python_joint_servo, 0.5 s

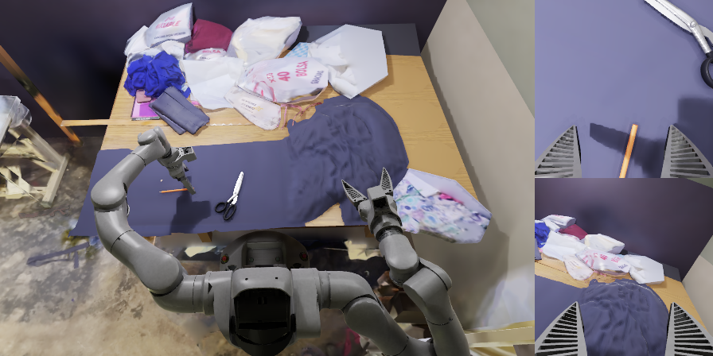R joints -128 -39 108 -167 126 -72 -27, 354 -327 416, 93 1 -38, 14 -94 30, 119. L joints -4 54 107 -74 -29 34 -64, 566 327 46, 1 -17 -99, -94 -35 5, 119. Camera -133 -15 1285, 49 -1 -87, -2 -100 -1
right.servo_j([-2.243, -0.681, 1.878, -2.915, 2.194, -1.253, -0.468])
right.gripper.move(0.119)
left.servo_j([-0.072, 0.936, 1.868, -1.290, -0.513, 0.587, -1.113])
left.gripper.move(0.119)

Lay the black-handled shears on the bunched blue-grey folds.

left.servo_j([-0.310, 0.923, 2.280, -1.273, -0.583, 0.278, -1.047])
